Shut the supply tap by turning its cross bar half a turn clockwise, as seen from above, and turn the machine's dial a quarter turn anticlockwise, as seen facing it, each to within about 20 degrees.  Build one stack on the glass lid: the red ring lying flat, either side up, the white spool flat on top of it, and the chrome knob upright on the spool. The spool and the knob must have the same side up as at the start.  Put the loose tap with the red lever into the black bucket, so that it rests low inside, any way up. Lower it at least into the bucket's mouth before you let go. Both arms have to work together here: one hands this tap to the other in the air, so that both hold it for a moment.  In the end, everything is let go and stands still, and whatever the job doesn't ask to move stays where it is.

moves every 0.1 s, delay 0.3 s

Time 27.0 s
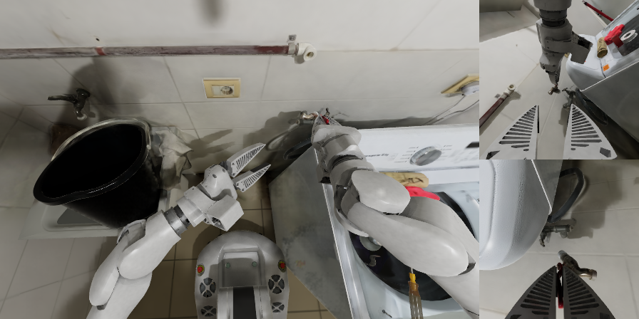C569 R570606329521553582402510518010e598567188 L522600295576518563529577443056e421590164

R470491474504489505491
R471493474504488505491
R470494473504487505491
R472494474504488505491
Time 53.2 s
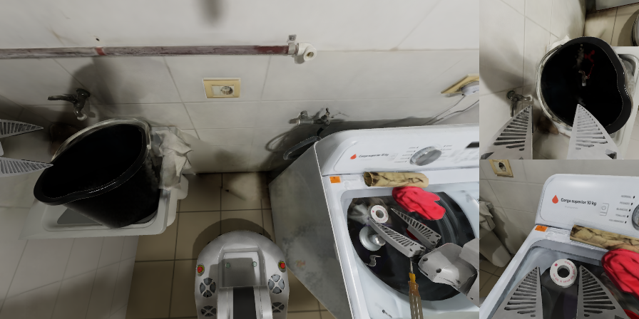C569 R613630257473567569594502535071e615598126 L386588296488588545512546412078e401510171

R504502500500501498495
R503503499500501499495
R503503499500501500495
R504502499500501499495
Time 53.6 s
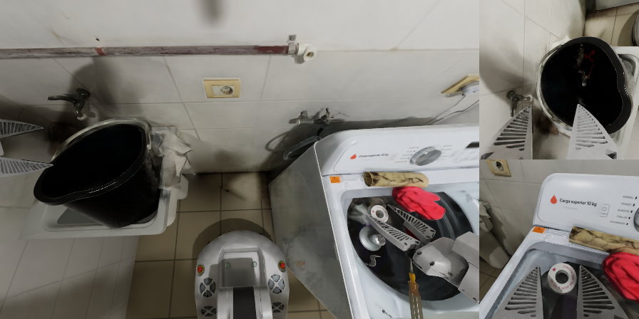C569 R613631260474566570594501534067e615598127 L386588296488588545512546412078e401510171

R504502499499500499495
R503501499500500500495
R502501499500500500495
R501500499500500500495
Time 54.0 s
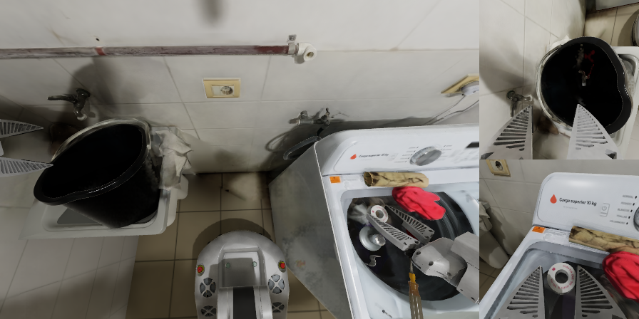C569 R614631260474566570594501534060e615598127 L386588296488588545512546412078e401510171

R501499500500500500495
R501499500500500500495
R501500500500500500495
R501500500500500500495
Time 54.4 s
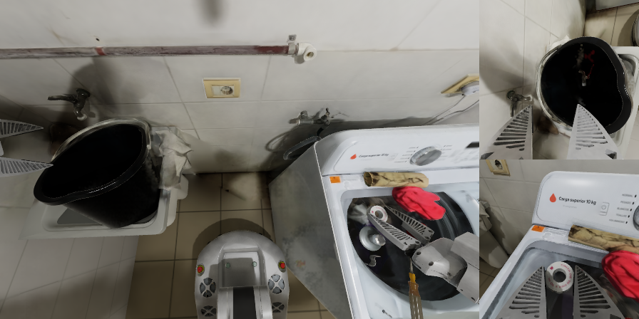C569 R614632260474567570594501534053e615598127 L386588296488588545512546412078e401510171

R501491500500500500508
R501482500
R503473499
R506468498
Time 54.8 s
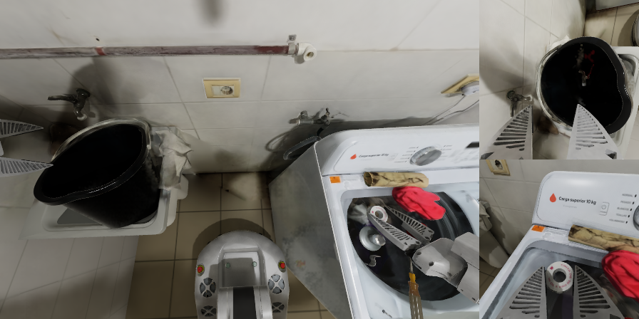C569 R614631259474567570594501534052e616597127 L386588296488588545512546412078e401510171

R507474497
R505480498
R501490499e509491499
R498496500e506494498
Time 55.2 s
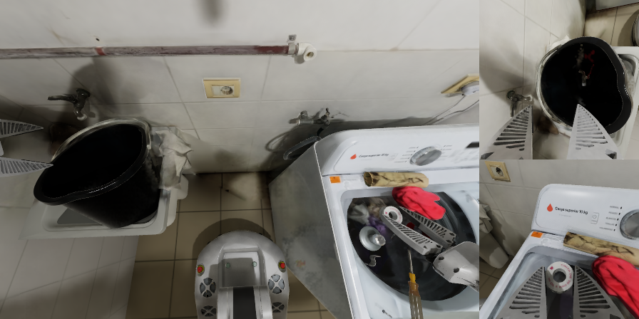C569 R618622258475567570594501533052e619594129 L386588296488588545512546412078e401510171

hold
hold
hold
hold
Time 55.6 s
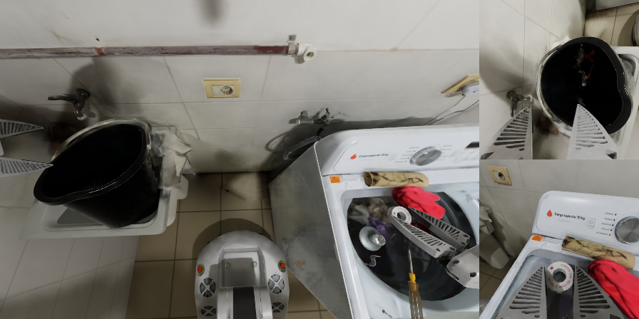C569 R618618258474567570594501534052e622591129 L386588296488588545512546412078e401510171

hold
hold
R510501496499501500500
R520503491
R526506486499501499500
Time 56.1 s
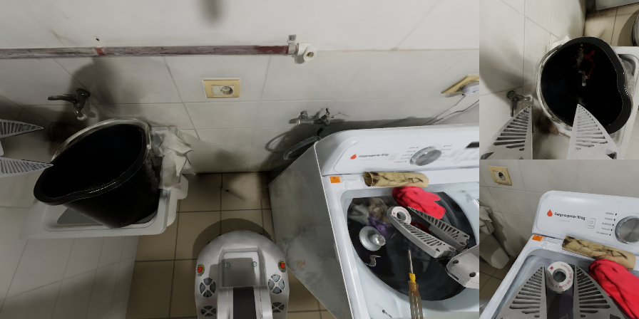C569 R618618258474567570594501534052e622591128 L386588296488588545512546412078e401510171

R531509483498502498500
R528509484497502499500
R528508485497502499500
R531508484e509488486
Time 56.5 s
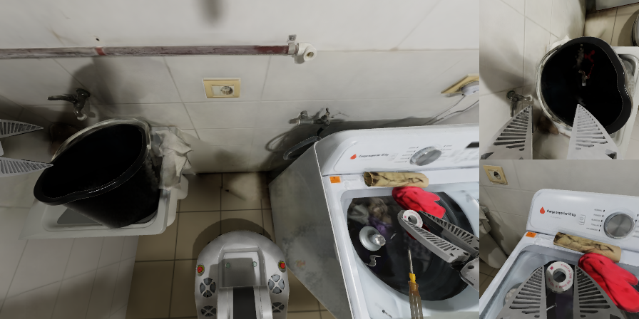C569 R627618255476567570595501532052e624589125 L386588296488588545512546412078e401510171

R522507488e507490488
R511512491498501500500
R507514494
R505513497
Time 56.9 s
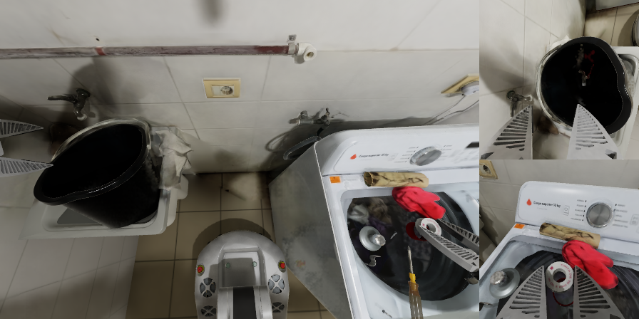C569 R639620249479569569596500529052e626586121 L386588296488588545512546412078e401510171

R502512498
R499511498
R500511498
R500509499499500500516
